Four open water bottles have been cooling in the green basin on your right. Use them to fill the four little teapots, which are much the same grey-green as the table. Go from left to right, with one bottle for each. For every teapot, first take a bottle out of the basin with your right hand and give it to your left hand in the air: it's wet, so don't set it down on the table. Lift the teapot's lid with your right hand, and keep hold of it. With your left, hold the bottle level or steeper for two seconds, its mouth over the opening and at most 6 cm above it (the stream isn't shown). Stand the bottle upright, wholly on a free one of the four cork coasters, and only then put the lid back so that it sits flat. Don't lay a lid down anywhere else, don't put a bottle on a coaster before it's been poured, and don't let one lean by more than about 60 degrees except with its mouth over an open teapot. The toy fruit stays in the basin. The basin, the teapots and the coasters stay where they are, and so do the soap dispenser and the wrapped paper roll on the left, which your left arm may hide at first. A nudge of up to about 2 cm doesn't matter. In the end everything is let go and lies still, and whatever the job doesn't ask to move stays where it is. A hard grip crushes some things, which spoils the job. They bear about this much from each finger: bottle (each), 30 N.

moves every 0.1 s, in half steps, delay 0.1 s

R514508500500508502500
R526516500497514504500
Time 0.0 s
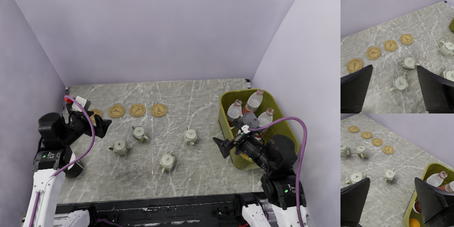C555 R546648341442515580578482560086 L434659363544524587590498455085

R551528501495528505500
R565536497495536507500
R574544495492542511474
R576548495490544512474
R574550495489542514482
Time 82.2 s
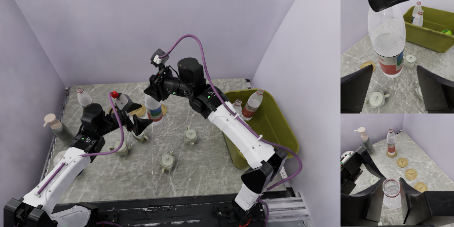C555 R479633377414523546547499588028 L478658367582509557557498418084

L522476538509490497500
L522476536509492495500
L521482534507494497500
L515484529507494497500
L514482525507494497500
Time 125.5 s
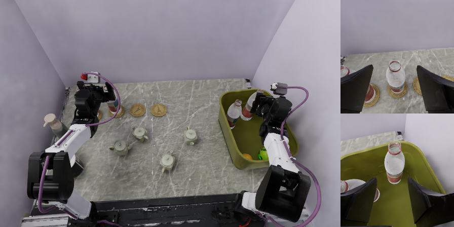C555 R604679395518528594598501481059 L423670413502506600600501498084

R509468528511498496500
R510468526511498496500
R509466520511498496500
R507464515511498496500
R506462513511498496500
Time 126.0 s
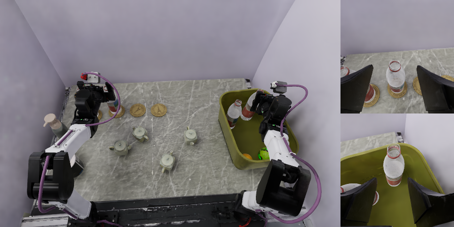C555 R605680397518528594598501481059 L423670413502506600600501498084

R506462513511498496500
R506464511511498496500
R506466511511498496500
R504470511509498495500
R503480507507498497500
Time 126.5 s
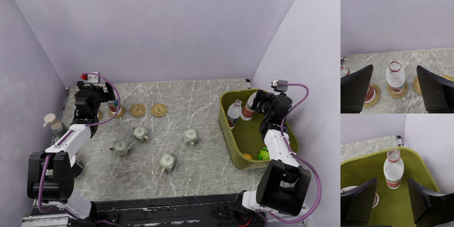C555 R606677398519525595598500481059 L423670413502506600600501498084

R502492502
hold
R500504498
R502506498
R500506498
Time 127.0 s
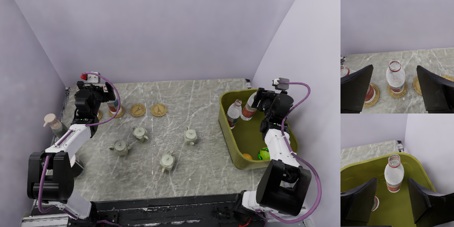C555 R606675399518522596598500482059 L423670413502506600600501498084

R500506498
R500506498
R500506498
R500506498
R500506498
R500506498
R500506498
R500506498
R500504498
R500506498
R500504498
R500506498
R505510517
R508516536
R514520557
R516506574
R515484576509502495500
R514472573513502494500
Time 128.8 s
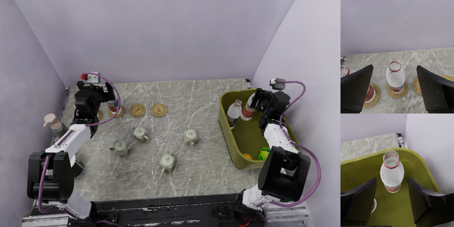C555 R608684406517529594598501482059 L423670413502506600600501498084

R510472561513502494500
R503474553511500494500
R495474538511500496495
R493468527511500496495
R493466519511500496490
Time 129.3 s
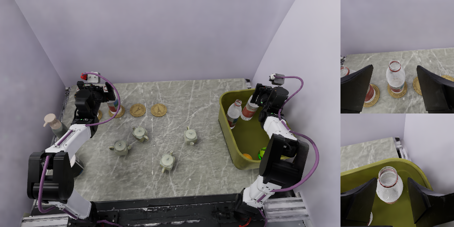C555 R611686414518528594598500481057 L423670413502506600600501498084

R493464517511500496490
R491466517509500495490
R491470515509500497490
R494480509506500499490
R500494502502500500490
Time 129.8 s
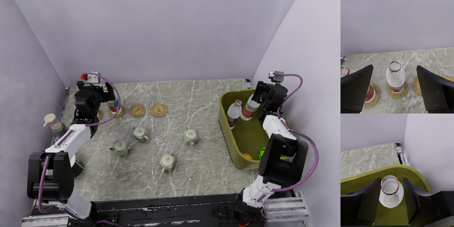C555 R610682416519524595598499481040 L423670413502506600600501498084

R502500498500500500490
R502502498500500502490
R502502498500500502490
R502502498500500502491
R502502498498500500495
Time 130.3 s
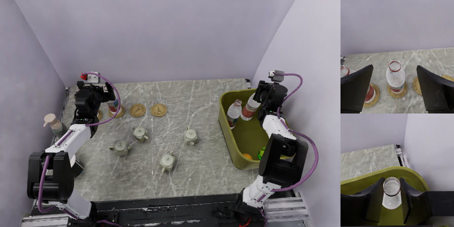C555 R610682416519523595598499481029 L423670413502506600600501498084

R502502498500500500495
R499478494504500499495
R496454487509500497505
R491430472509496497500
R487406457509494497500
R483388446507492497500
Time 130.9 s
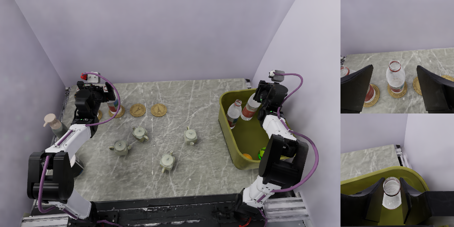C555 R610680415519523596598499481029 L423670413502506600600501498084

R480382442507490497500
R482392440502490498500
R483412436496488499500
R484448451494490501500
R482450450492490501500
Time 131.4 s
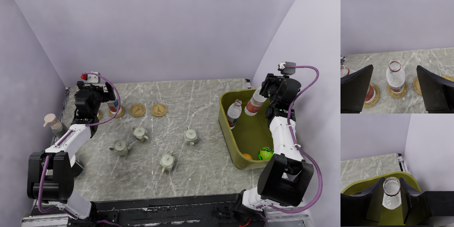C555 R607659407515518597599499485029 L423670413502506600600501498084

R479448448492488501500
R478434439492488501500
R483438448496490499500
R479432446498490500500
R477436443496488499500
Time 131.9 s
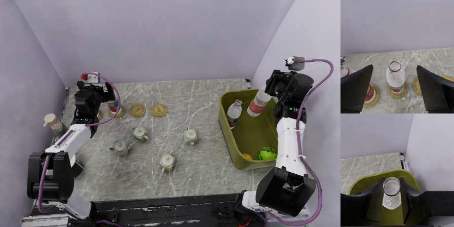C555 R605647399511520597599499488029 L423670413502506600600501498084

R476436439494488501500
R481448448494490501500
R473446445496488499500
R467446444494486501500
R464440437492484501500
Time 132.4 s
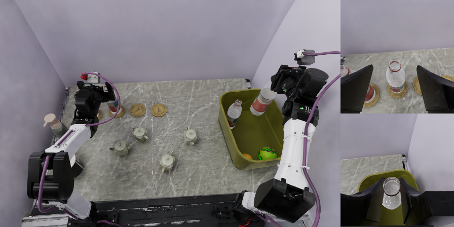C555 R603635392507520598600500493029 L423670413502506600600501498084

R470452448494486501500
R450464451494482501500
R431482454492478501500
R414482455491472503500
R397482460494470499500
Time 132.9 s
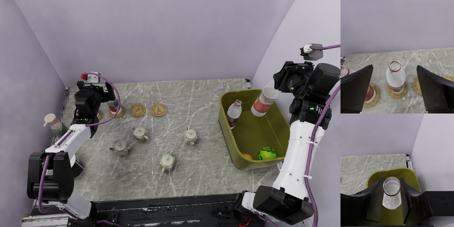C555 R598626385501522598600500499029 L423670413502506600600501498084

R384488468498466500500
R383500474498466500500
R416506479498476500500
R423516485496478499500
R421526488494478501500
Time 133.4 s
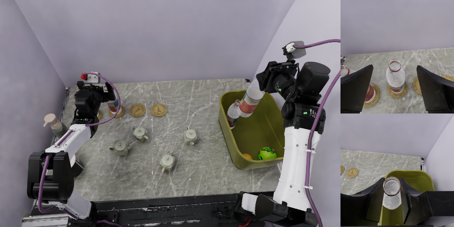C555 R579621381484520597599499517029 L423670413502506600600501498084

R406532490492474501500
R429526490494480501500
R433522488496484499500 L510496492500506500500
R431522488496484499500 L518494481500510500500
R411520489496478499500 L525492472500514500500
